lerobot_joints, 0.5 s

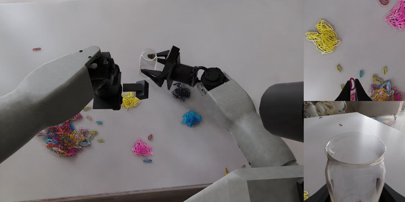R joints -11 -9 27 70 -6 5 42, 599 77 57, 42 89 -18, 90 -43 0, 54. L joints 35 56 -63 -110 -15 42 71, 445 187 111, -2 -14 -99, -100 9 1, 6. Camera 98 165 938, 39 -10 -92, -7 -99 7
{"right_j1.pos": -11.4, "right_j2.pos": -9.0, "right_j3.pos": 26.6, "right_j4.pos": 70.3, "right_j5.pos": -5.9, "right_j6.pos": 5.3, "right_j7.pos": 41.9, "right_grip.pos": 60, "left_j1.pos": 35.1, "left_j2.pos": 55.6, "left_j3.pos": -62.7, "left_j4.pos": -110.1, "left_j5.pos": -15.4, "left_j6.pos": 42.0, "left_j7.pos": 71.0, "left_grip.pos": 7}

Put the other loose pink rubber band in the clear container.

{"right_j1.pos": -11.2, "right_j2.pos": -9.1, "right_j3.pos": 26.6, "right_j4.pos": 70.4, "right_j5.pos": -6.0, "right_j6.pos": 4.9, "right_j7.pos": 41.8, "right_grip.pos": 55, "left_j1.pos": 40.0, "left_j2.pos": 46.9, "left_j3.pos": -59.9, "left_j4.pos": -102.3, "left_j5.pos": -16.1, "left_j6.pos": 40.5, "left_j7.pos": 76.7, "left_grip.pos": 4}
